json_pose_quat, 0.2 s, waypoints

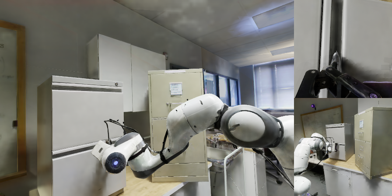R 822 190 276, 93 -31 -20, -23 -4 -97, 79. Camera 46 514 542, 79 -62 4, -61 -79 -4
{"arm": {"position": [0.822, 0.190, 0.276], "rotation": [0.340, -0.486, 0.605, -0.532], "gripper": 0.079}}

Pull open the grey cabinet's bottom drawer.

{"arm": {"position": [0.786, 0.184, 0.241], "rotation": [0.316, -0.498, 0.619, -0.518]}}
